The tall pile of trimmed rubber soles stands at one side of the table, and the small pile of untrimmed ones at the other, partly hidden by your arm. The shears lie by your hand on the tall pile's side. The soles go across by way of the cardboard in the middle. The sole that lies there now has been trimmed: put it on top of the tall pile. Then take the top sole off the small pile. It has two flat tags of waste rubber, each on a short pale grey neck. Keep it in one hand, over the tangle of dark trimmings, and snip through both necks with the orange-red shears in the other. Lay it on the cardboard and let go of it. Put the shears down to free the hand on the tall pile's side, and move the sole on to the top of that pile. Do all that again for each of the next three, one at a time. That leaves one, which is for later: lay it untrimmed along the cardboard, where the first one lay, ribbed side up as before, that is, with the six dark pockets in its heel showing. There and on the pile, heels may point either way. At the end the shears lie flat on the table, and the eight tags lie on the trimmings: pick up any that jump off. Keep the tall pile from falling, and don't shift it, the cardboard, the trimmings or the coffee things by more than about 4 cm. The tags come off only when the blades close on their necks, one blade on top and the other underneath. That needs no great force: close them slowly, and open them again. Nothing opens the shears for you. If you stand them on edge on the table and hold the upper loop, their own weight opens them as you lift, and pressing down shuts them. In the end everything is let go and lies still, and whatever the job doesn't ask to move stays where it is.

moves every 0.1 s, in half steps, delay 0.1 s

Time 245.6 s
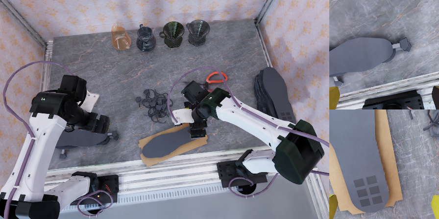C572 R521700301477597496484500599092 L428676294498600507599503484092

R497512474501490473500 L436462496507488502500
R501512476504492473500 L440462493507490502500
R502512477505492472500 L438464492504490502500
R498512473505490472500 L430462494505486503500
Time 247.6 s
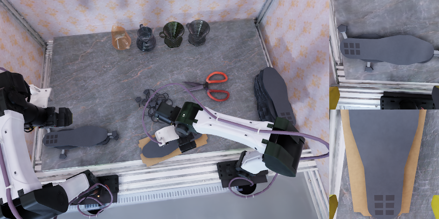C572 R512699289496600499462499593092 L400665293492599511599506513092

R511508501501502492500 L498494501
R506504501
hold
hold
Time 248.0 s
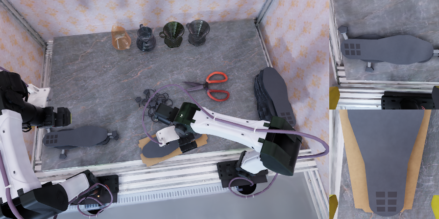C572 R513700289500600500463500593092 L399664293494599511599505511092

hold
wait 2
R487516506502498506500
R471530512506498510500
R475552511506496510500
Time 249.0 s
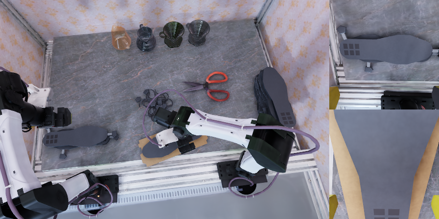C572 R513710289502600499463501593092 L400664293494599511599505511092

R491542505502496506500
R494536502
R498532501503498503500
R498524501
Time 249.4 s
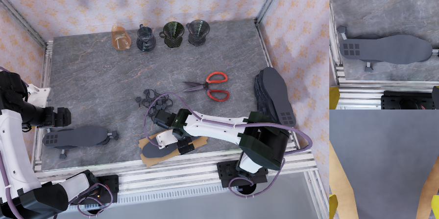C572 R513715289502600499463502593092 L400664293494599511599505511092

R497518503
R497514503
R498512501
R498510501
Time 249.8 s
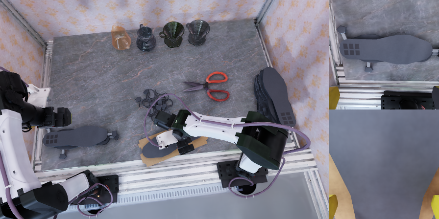C572 R513717289502600499463501593092 L400664293494599511599505511092

R498506501
R497502500500498503460
R500502500498498501460
R500500500500498500460
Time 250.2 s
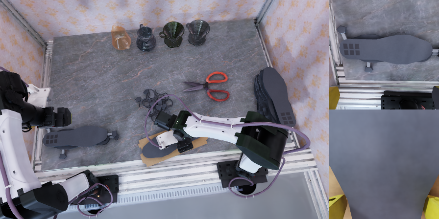C572 R513718289501600500463500593073 L400664293494599511599505511092

R502500499499498498460
R502500499499498498460
R502500499499498498460
R507500496497498497490
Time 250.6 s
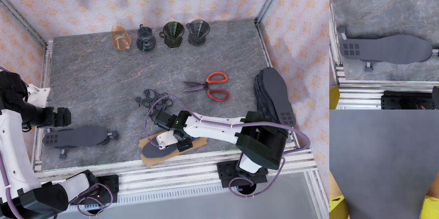C572 R513718289501600501463500593065 L400664293494599511599504511092

R515500493495498494490
R524486488494500490490
R533474483491500486490
R527448485493500488490
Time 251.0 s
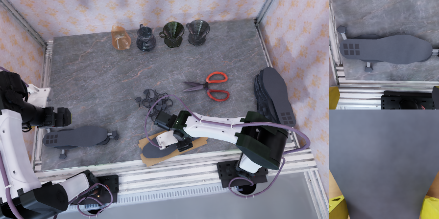C572 R513718289501600501462500593065 L400664293494599511599504511092

R521420488494500490490
R503406497499500498490
R485398507503500510490
R487420506505502512490
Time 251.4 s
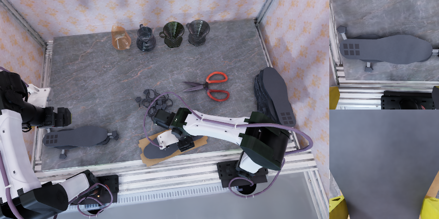C572 R514711288505600499462503592065 L400664293494599511599504511092

R497446500502502506490
R505464496
R505468496
R502468499
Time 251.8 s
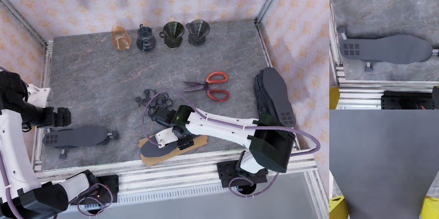C572 R513707289502600500461501592065 L400664293494599511599504511092

R499468498
R497470500
R497478500
R500490500
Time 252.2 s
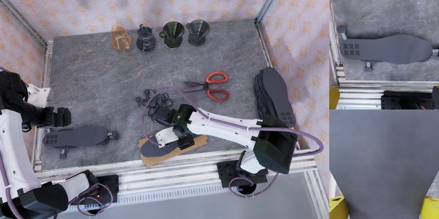C572 R513704289501600500461500592065 L400664293494599511599504511092

hold
hold
hold
hold
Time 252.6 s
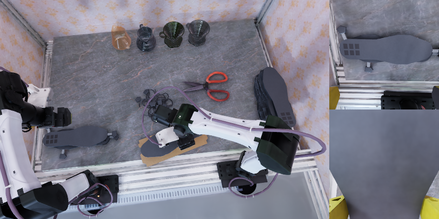C572 R513703289501600500461500592065 L400664293494599511599504511092

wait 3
R513492513497510497490
R526482525495520491490
R531468547495532491490
R534460566496542493490
R528474549496534493490
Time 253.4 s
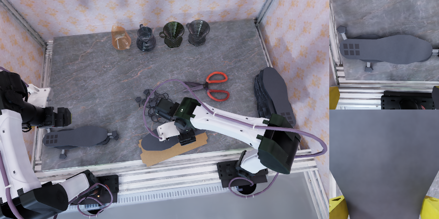C572 R515698294501600500471500596065 L400664293494599511599504511092

R533480548495534491490
R538482549493536488490
R533486546494532490490
R544486549494534492490
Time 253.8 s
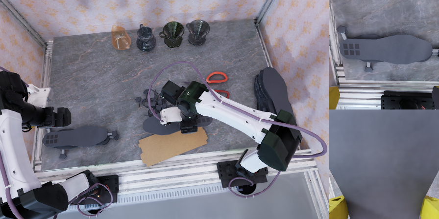C572 R518692303501600500490500600065 L400664293494599511599505511092

R556486545492534491490
R561486545492534491490
R564484551494534492490
R565484550494532492490
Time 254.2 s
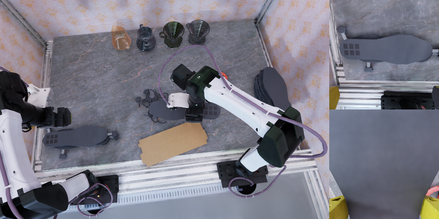C572 R526688312501600500509500600065 L400664293494599511599505511092

R568484550492532494490
R572486549492532494490
R574490548492532494490
R574492545493532495490
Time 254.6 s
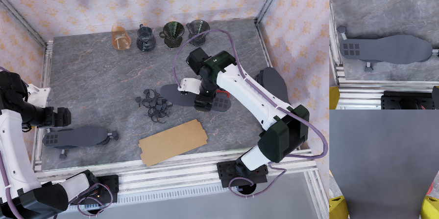C572 R536683322501600500527500596065 L400664293494599511599505511092

R579496538493530495490
R585498530492530494490
R587500526491528495490
R562504516491518495490
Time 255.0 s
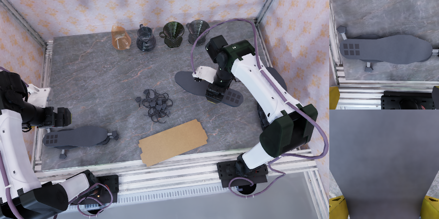C572 R548680328501600500545500589065 L400664293494599511599505511092

R561504517492516496490
R568506519492518496490
R581504526495522497490
R566506520495516497490
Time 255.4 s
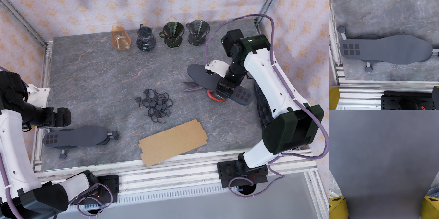C572 R559678332501600499557500582065 L400664293494599511599505511092

R565508516493516498490
R571508514493518498490
R585508518493522498490
R596510509493526498490
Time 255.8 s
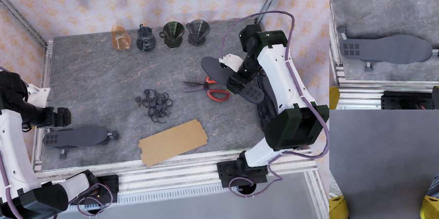C572 R570677335501600499568499573065 L400664293494599511599505511092

R592514501493526498490
R586516494490524498490
R587516492492526499490
R590516490492528499490
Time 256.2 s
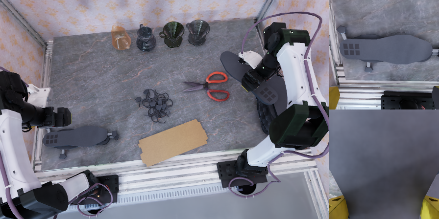C572 R585677335501600499581499559065 L400664293494599511599505511092

R587516492492526499490
R586516488492530499490
R587518485492534499490
R570518484492528499490
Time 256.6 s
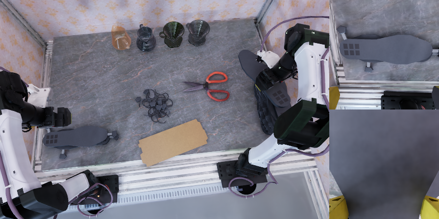C572 R599677334501600498590500544065 L400664293494599511599505511092

R574516483494534499490
R578516484496538498490
R564516489497530500490
R553524482497528500490
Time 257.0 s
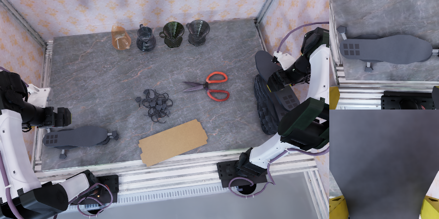C572 R610678331501600498596500527065 L400664293494599511599505511092

R540530477497526500490
R525540464497524500490
R513548450497522500490
R504544455500516497490
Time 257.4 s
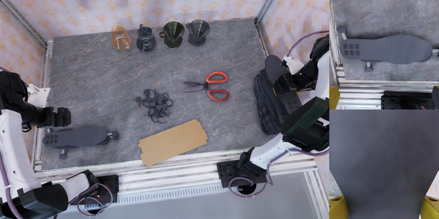C572 R615681325499600494599502514065 L400664293494599511599505511092

R503532469505510496490
R506528485505508496490
R506530492503506497490
R509524498
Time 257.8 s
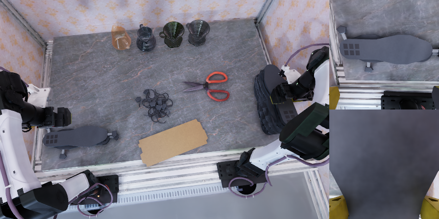C572 R613686319498600492600503509065 L400664293494599511599505511092

R510516499
R510510502
R508510501
R508510501
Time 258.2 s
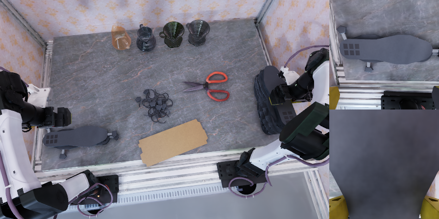C572 R613687319498600493600503509065 L400664293494599511599505511092

R507510499
R507508499503500497516
R506504501503500497516
R504502502500500497515
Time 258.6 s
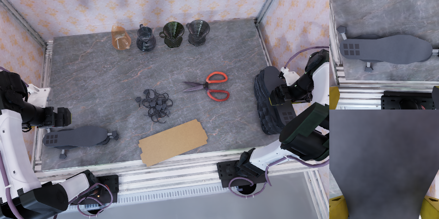C572 R614688319499600494600502508072 L400664293494599511599505511092

R503504500
R502504499
R499504498
R493496488493498504500
R486486477488498507500
R488462479491500505500
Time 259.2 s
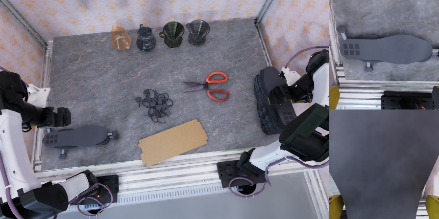C572 R614688319499600495600501507080 L400664293494599511599505511092

R489438483493500504500
R497420497502500499500
R502416506506500495500
R497442497
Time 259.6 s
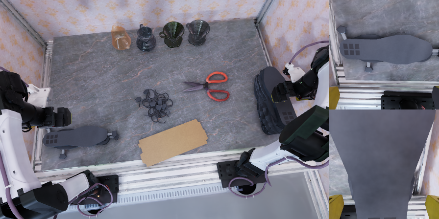C572 R615681320500600497600500508080 L400664293494599511599505511092

R493464488
R489482483
R490484485
R491484486
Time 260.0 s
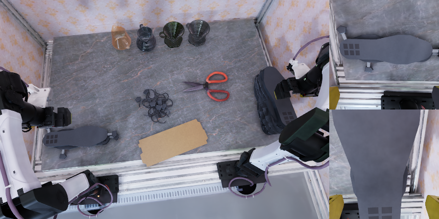C572 R615677321501600498600499508080 L400664293494599511599505511092

R493484488
R495486491
R498490494
R499494496
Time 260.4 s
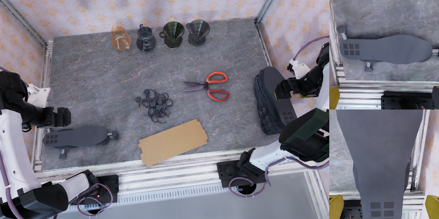C572 R615675319501600497600500507080 L400664293494599511599505511092

hold
hold
hold
hold
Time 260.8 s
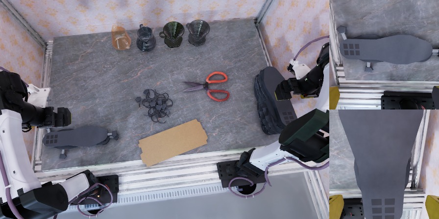C572 R614675319501600496600500507080 L400664293494599511599505511092

R484502518512494505500 L497508503501510502500
R470502533523488509500 L494514508501520502500
R451506538532482513500 L491528505498534501500
R435514544535474517500 L490540501494546502500
R428520545535468520500 L490550498493554501500
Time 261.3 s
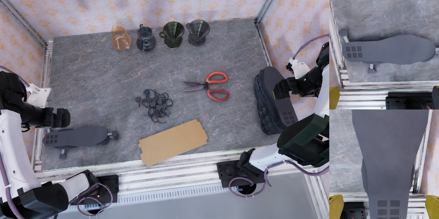C572 R610673320499600503600501510080 L398666293494599512600506503092

R429520549537466519500 L492550499493560501500
R427520550538466518500 L490550501493562501500
R426516551539464519500 L491550502493564501500
R428514557543464517500 L491552502492564499500
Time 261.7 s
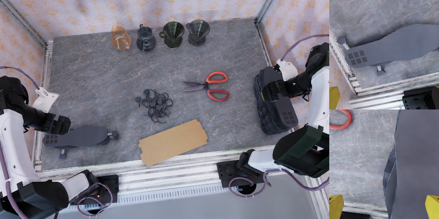C572 R599675322489598515597507523080 L396672292495600508597507478092

R432512562545464517500 L492552499492564499500
R430520563547464516460 L490552501493564501500
R429524565548462517460 L489550499491564502500
R426536561548462517466 L489550499493562504500
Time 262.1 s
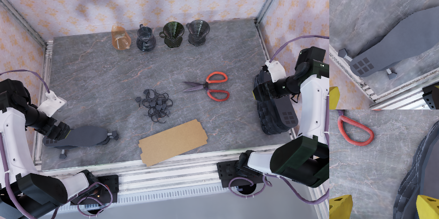C572 R589677326480594528592509538051 L394678292496600506587506451092

R425542560548462517487 L489552496491562505500
R425546557547464516493 L488552492492562506500
R425544557547464516500 L488552492492562506500
R425542554547464516500 L488550492492562506500
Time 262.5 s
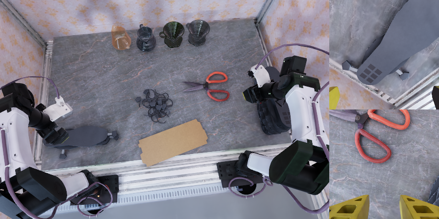C572 R578686330468588536585510552028 L392684292495600504570506429092

R424542553548464517500 L489550491490562506500
R423542548547464518500 L489552491490562506500
R425540544547464518500 L490552488490560506500
R444524542540472514500 L494540490493546504500
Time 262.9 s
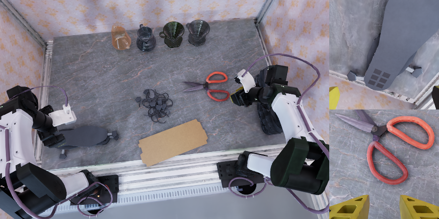C572 R568695332457580541576508564028 L391690292493600503547506412092

R449524535534474513500 L495534488491542502500
R453526531529476513500 L497532490491538502500
R453534521523476512500 L500536484490534501500
R456532516520478512500 L502534483490530501500
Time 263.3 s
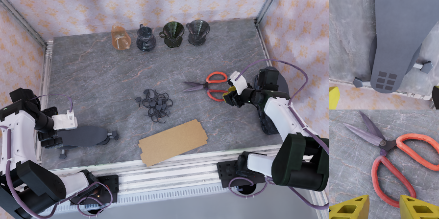C572 R562699335450574545570504571028 L389694292491600503529505405092

R465522514519482510500 L503528485492522499500
R469518513519484510500 L501524486493520498500
R471518512516484510500 L503524485493518498500
R470520507513484510500 L504524483490516498500
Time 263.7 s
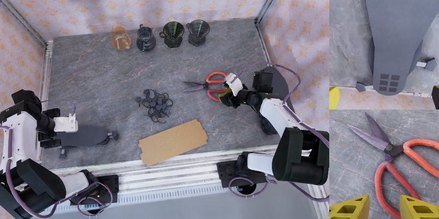C572 R558702336447571546567503574028 L389696291490599503520505402092

R470522504513484510500 L507524484490516498500
R471522503513486510500 L507524484490516498500
R471522503511486509500 L507524484490516498500
R474516503511486509500 L509522482492512496500
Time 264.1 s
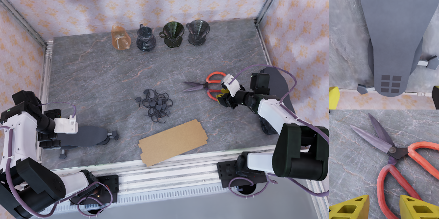C572 R556704336444569545565503576028 L388697291490599502514504401092

R478512502511488509500 L507520484493510498500
R483508501509490508500 L507518484493506498500
R482510500509490508500 L507516484493504498500
R483510498508490506500 L508516485493504498500
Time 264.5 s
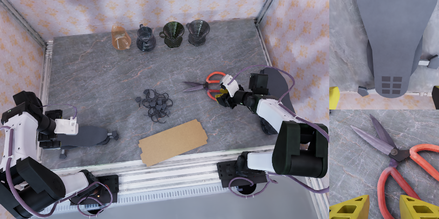C572 R556705337443569546564502577028 L388698291490599502511503401092

R483510498508490506500 L507512486495504497500
R487506500507492505500 L504508492
R491500505508494504500 L502504496
R495496507508496501500 L503502497
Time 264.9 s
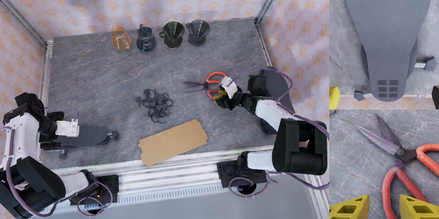C572 R554707336440567544562504578028 L389700290491600500509501400092

R497496505506496501500
hold
hold
hold
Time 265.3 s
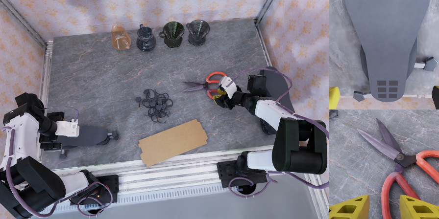C572 R553706336439565545560501580028 L389700289491600500509501400092

hold
hold
R497508515507502499500 L492516509505498503500
R493516532516502497500 L484530521511498507500
R489536525512502498500 L486548517508498506500
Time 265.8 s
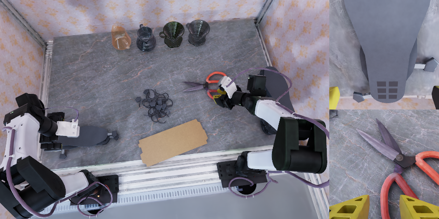C572 R553707337439564546560500580028 L389701289491600500509501400092

R490552513503502500500 L487556513505500503500
R498552504497506500500 L491552508
R503546503497506500500 L492546506504500502500
R504532502497506500500 L492534509
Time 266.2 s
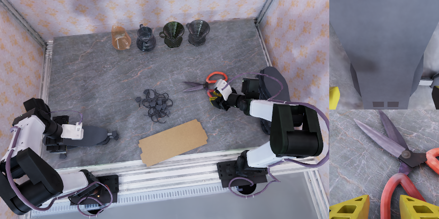C572 R551715338437564545558500582028 L389710288492600499509500400092

R506526501496506498500 L492528509503500503500
R504516499496506498500 L495520507
R504510499496506498500 L497516505501500502500
R504508499496506498500 L498510504
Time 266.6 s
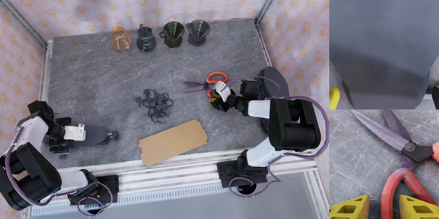C572 R551718338437564544558500582028 L390715288492600499509500400092

R504508499496506498500 L497504505
R504508499496506498500 L497502505
R506508498496506498500 L497500505
R506508498496506498472 L497500505
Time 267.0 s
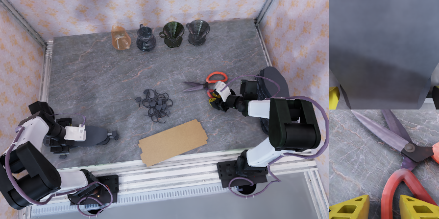C572 R550718338437564544558500582028 L390716288492600499509500400092

R506508498496506498472 L498500504
R505508496496504498489
R503508495496504498490
R503508495496502498490
